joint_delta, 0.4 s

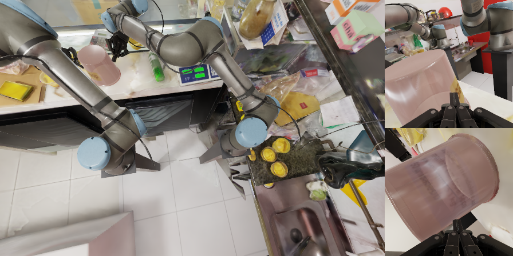R joints -49 -158 -29 -119 150 -14, 526 289 101, -78 47 -42, 9 -57 -81, 0. L joints -50 -144 -59 -141 74 190, 504 459 95, -55 -80 -24, -76 60 -24, 0. Camera -116 4 751, 29 -12 -95, -15 -99 8

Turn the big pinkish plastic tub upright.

R502538452558489528501 L497525491502491521500
